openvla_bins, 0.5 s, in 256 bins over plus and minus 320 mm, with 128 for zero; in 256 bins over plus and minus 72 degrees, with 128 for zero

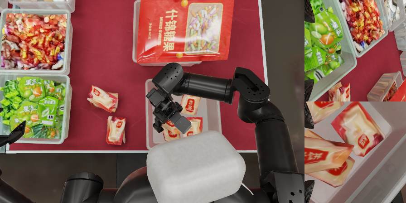R 80 90 1071, 22 37 90, -71 70 -12, 86. L -500 44 895, 36 -59 72, 88 46 -5, 92. Camera 1124, 0 -17 -99

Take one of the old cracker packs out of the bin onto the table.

128 129 132 128 128 128 182 128 128 128 128 128 128 255
